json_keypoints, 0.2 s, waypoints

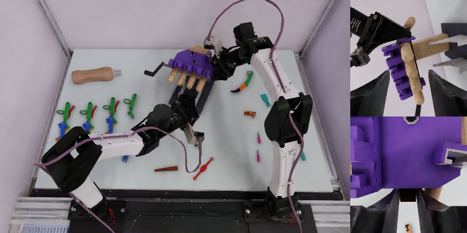R 473 -113 181, 26 65 -71, 92 -38 -1, 24. L 347 -20 193, 63 -75 -20, -1 25 -97, 59. Camera -174 18 958, 51 2 -86, 2 -100 -1
{"right": {"points": [442.0, -191.7, 266.5, 452.8, -104.9, 181.5, 493.4, -121.6, 180.9]}, "left": {"points": [271.3, 69.9, 216.9, 346.9, -9.6, 154.3, 347.8, -29.7, 230.9]}}

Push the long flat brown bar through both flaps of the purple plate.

{"right": {"points": [442.3, -192.5, 267.4, 446.0, -102.4, 183.0, 500.7, -124.1, 182.7]}, "left": {"points": [271.1, 70.1, 216.8, 346.8, -9.3, 153.7, 347.6, -29.7, 231.3]}}
